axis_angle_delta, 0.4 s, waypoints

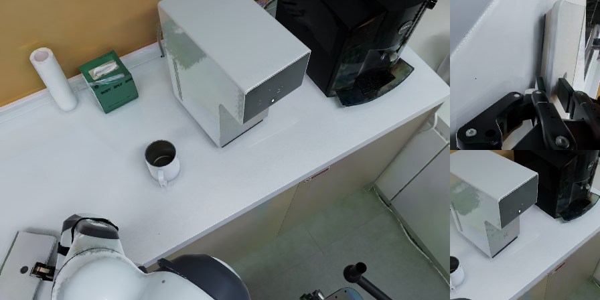R 542 332 21, 54 66 -53, 33 41 85, 18. Camera 155 26 1019, 41 -23 -88, -48 -88 0

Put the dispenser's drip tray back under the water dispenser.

position: -0.7 -0.6 2.1; rotation: 0.83 -0.56 -0.01 4.4; gripper: 0.0
